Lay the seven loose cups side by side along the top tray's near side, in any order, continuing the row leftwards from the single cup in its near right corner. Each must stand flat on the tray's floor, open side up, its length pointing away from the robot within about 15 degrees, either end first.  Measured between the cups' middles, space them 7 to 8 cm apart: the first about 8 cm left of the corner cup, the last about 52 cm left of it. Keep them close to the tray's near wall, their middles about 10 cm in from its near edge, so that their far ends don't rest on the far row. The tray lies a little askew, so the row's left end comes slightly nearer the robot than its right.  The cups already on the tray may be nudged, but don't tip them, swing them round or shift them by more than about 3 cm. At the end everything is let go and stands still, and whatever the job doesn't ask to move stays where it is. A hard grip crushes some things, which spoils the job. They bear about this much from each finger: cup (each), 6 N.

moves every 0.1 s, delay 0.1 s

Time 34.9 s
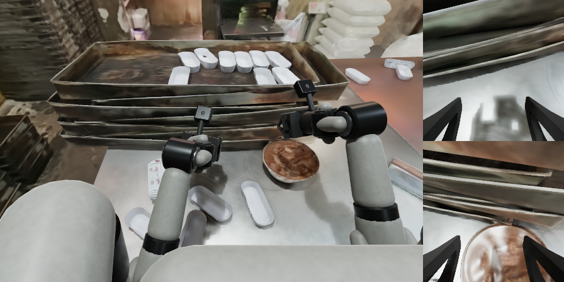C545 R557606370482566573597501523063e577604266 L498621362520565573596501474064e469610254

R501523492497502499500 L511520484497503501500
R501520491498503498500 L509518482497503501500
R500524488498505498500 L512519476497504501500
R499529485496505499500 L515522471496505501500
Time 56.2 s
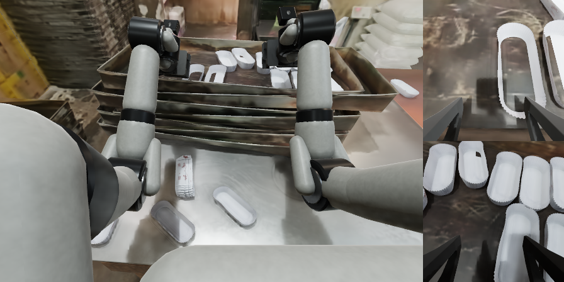C545 R549571404492559581600501509063e553579298 L475578403512566574599501483062e463577297

R479500477504487500500 L480515468501500499500
R491504485502493500500 L485516479e482516481
R489507482500492500500 L486517478499500500500e481514479
R482504475500489500500 L481520472
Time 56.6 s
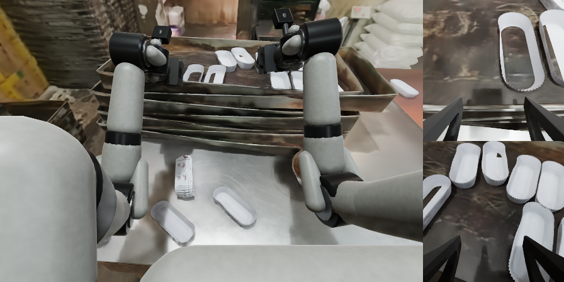C545 R542570397481555581597500523063e559585293 L471579394514562577598500482062e457586288

R478502470501487499500 L477527465498500501500
R488504481500492499500 L488516478
R489508480499492499500 L488514481
R484510473499490499500 L485514478
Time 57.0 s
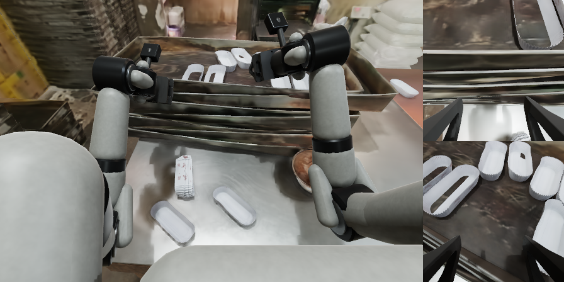C545 R536569389472553580594498535063e563588289 L464586384513563577598501482062e451591280

R480511466499488499500 L479520472
R488510478498492499500 L487517481
R490515480498494499500 L487516483
R487521476497493499500 L484517481e481504471
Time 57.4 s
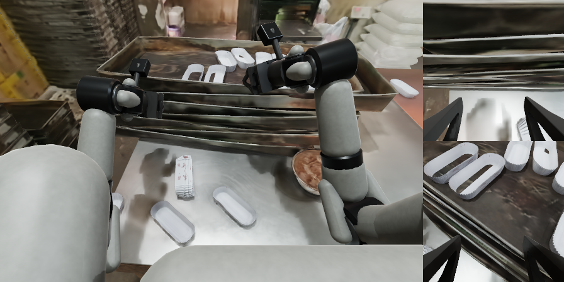C545 R530572379463554576589496546063e568591284 L458592376513564576598501482062e447595271

R483526470496491499500e516510481 L477523476499500499500e478503466
R491519481497494499500e514505488 L483520482
R496520485498497498500 L485518484498500501500
R492524483498495499500 L485518483498501500500
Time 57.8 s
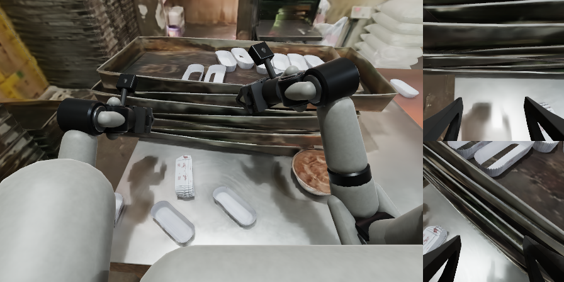C545 R525580370457558569584498555063e573595279 L451599369513564576598500483062e441597260

R489531478497494499500 L478524479
R494523485497497499500 L487520484e486497477
R493521486497496499500 L488518484498500500500e486495478
R493525484498496498500e515502486 L481519482498499501500
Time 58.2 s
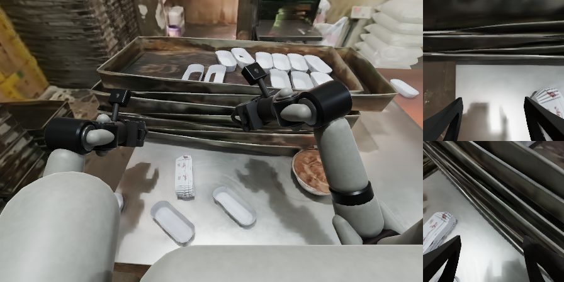C545 R522590363453561564580499559063e575598272 L446606363515565575598499481062e437597251

R492532480497495498500e518502482 L477525478497499501500
R497525486497498498500 L490521483496501499500
R497523487497498499500 L489518483497500500500
R495527483498497499500 L485518480
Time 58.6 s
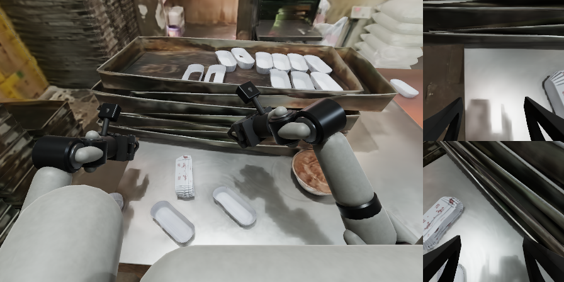C545 R519599357451564560577499564063e580599267 L438613357513567573599500483062e434596242

R496534479497497498500 L481525474497499500500e492494469
R499524485497498498500e515497489 L491520481497500499500e492493479
R499520486498499498500e516495491 L490517481497500500500
R499524483499498497500 L485517477
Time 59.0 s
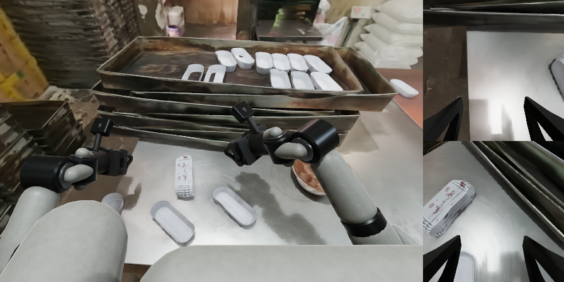C545 R517609350449566555574501567063e584600261 L433619349513568572599499483062e432595233

R498532477498497497500 L484524470497499500500
R499524483498499498500 L492519478497500499500
R501521485499500498500 L493515478498499499500
R500524481499499498500e514495487 L491514475499499500500
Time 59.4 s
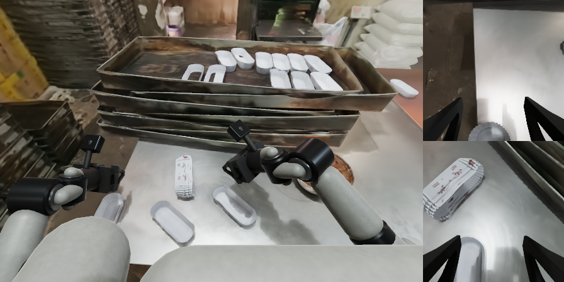C545 R515618343449569552572501569063e589599256 L428626341512570571599498485062e433594224

R501529475498498498500e516493485 L490519469497498500500e505494472
R502523482498499498500 L496516476497499499500
R502517486 L499509481
R501515487499501499500 L501505483500499501500
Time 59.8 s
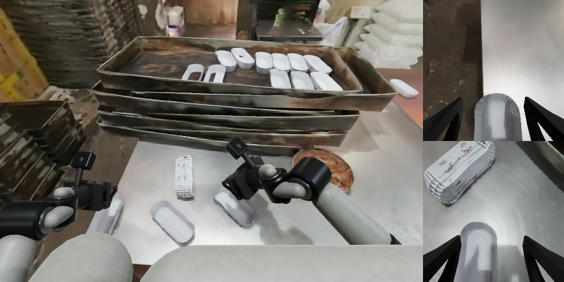C545 R515627335449571550570501571063e593598251 L424632331510571569599498488062e435593216

R502515486 L502506482
R501511489500500498500e507495495 L502507484499499500500
R501508492e507495498 L499504488
R501508493 L500503491499499500500
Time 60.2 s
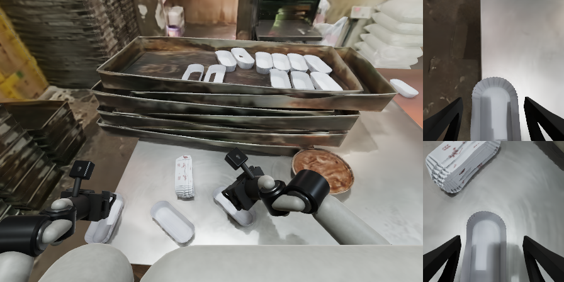C545 R514632330450572549570500571063e594597248 L424634325509572569599499489062e438592210

R502507495 L500502491
R502507494 L500502492500499501500
R502508494499500499500 L500503492
R501507495 L500503492
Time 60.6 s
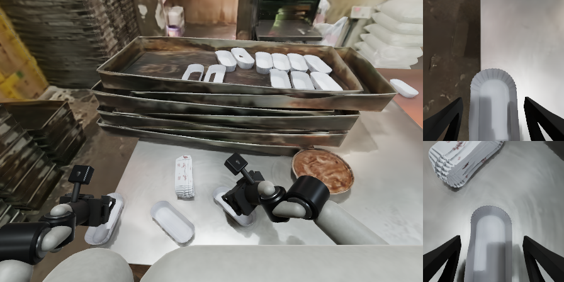C545 R515633328450572549570500571063e595597247 L425635322508572569599499490062e439592208

R501505497 L500501494
R501503498 L500500497e506502498
R502502500 Le505503500
R502501500
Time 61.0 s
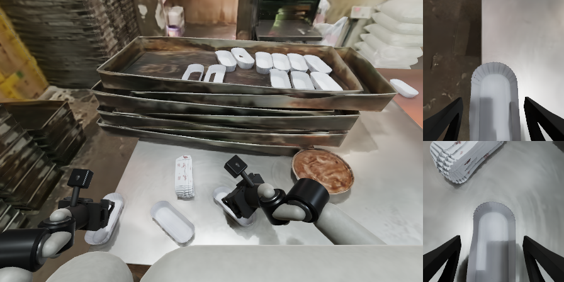C545 R515635327450572548570501572063e595596246 L424635321507572569600500490062e441592206

R501501500
hold
hold
hold
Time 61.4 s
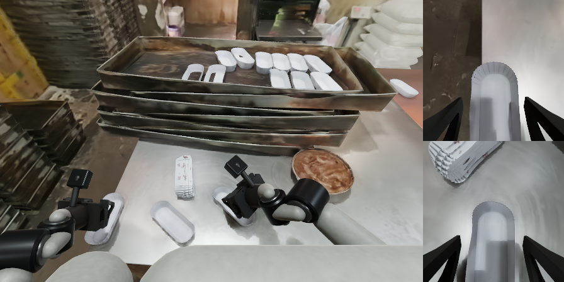C545 R515635327451572548570500571063e595596246 L424635320507572569600500490062e441593206

hold
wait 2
R501507500500503500517 L501507500500499500520
R501513499500506500517 L501514499500499500520
R500517498500504500510 L501518499500500500511
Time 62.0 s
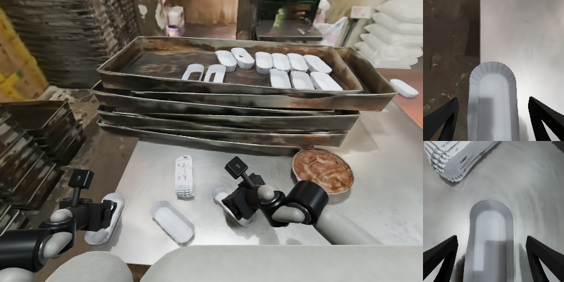C545 R516637327453573550572499569074e595597245 L426636321508572569599499489076e441593206

R498513499 L496516498
R499511501 L497515497
R499505500 L498509498
R498504499 L498508498
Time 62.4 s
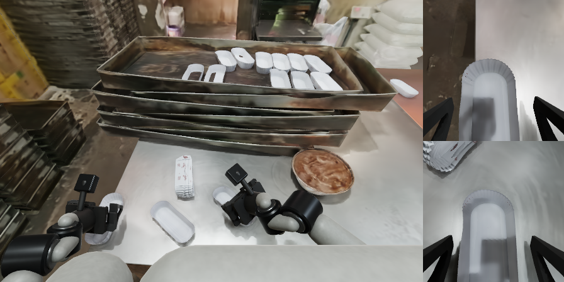C545 R517643327455573552574498567079e594598243 L426641321508571570599499489081e442593206

R497504499 L498508499e505504501
R498507499e495503496 L498510498e506504501
R497507499e495504495 L499509499
R496507499 L499508500
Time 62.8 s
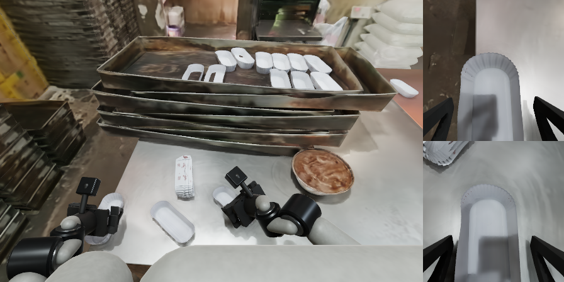C545 R516645327455573552574498567079e593598242 L425644321507572569599500490081e443594206

R498503501 L499506500
L499503499
R498498501 L499501499
R498498501
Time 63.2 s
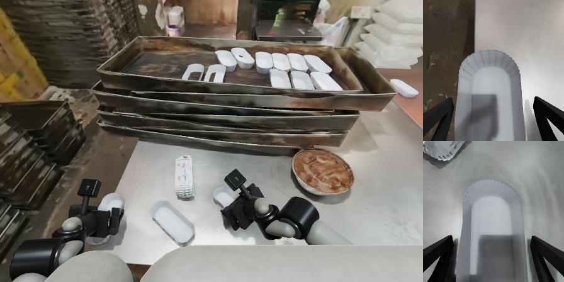C545 R516647326455573551574498567079e592599242 L425645321507572569599500490082e443594206

R498498501
R499498501 L499502499
hold
hold
